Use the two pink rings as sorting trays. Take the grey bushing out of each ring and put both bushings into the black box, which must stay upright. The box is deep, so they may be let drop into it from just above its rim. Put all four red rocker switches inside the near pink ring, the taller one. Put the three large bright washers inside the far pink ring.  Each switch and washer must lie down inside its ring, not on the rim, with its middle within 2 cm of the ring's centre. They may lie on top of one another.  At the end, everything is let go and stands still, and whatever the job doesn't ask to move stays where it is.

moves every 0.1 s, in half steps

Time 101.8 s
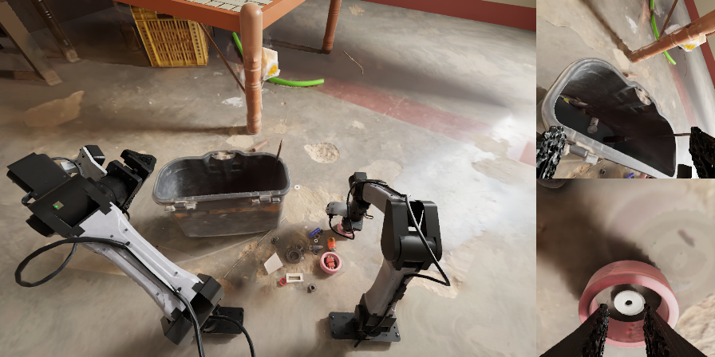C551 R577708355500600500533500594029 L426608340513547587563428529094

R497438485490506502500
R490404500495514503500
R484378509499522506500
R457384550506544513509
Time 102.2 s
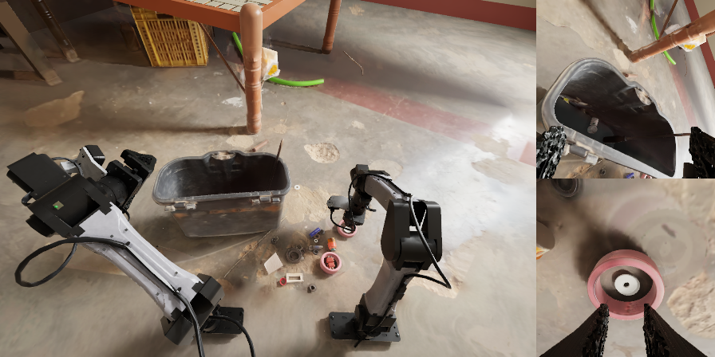C551 R577699357499600498538502592030 L426608340513547587563428529094

R430396581513562518509
R403432609513572522515
R384472620508572526511
R383498619503574525511
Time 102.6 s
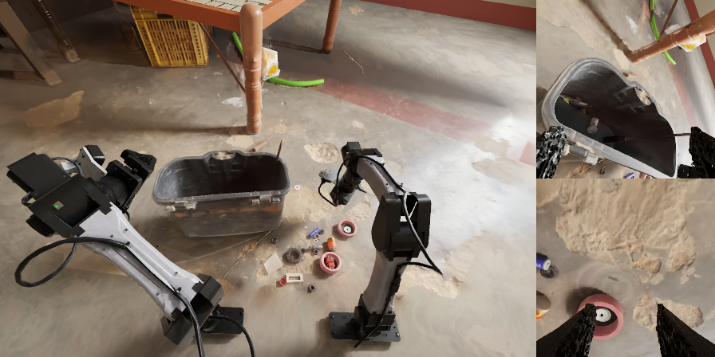C551 R565689377494599511563495578048 L426608340513547587563428529094

R391498616505574521506
R393488619511574519500
R392482625514572517500
R391488627521568519500
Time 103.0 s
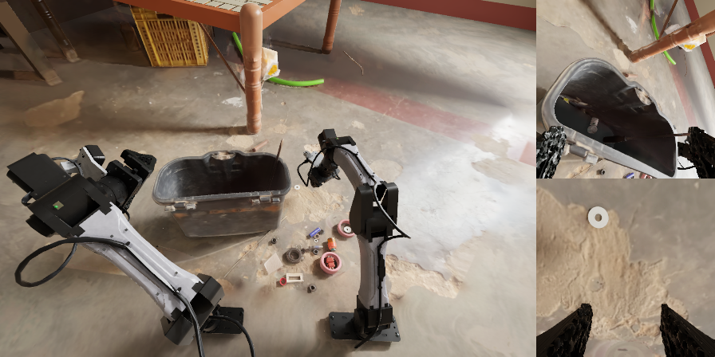C551 R548690399491597522584496554053 L426608340513547587563428529094

R395498629525566519500
R414526590523550516500
R430546561522538514500
R452562519516526509500
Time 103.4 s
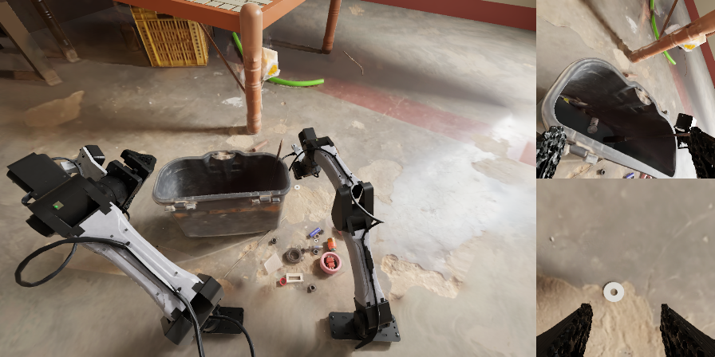C551 R535699410491595529593498536053 L426608340513547587563428529094

R461562508515520507500
R471530503516512506500
R473492514519506506500
R476472522519504506500
